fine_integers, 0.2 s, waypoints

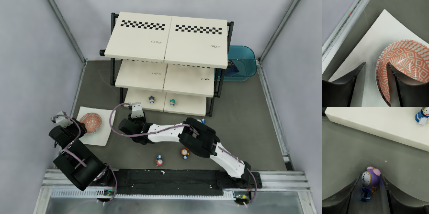R 296 173 26, 85 15 -50, 18 -98 1, 28. L 250 478 56, 85 28 -44, 42 -87 25, 34. Camera -145 21 958, 49 3 -87, 2 -100 -3
29640,17344,2623,-26454,-2407,-15182,2832,25003,47825,5623,-25311,-7864,-16475,3422

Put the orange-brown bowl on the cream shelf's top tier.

29464,17175,2428,-26535,-2459,-15106,0,25124,47961,5858,-25237,-7828,-16536,0
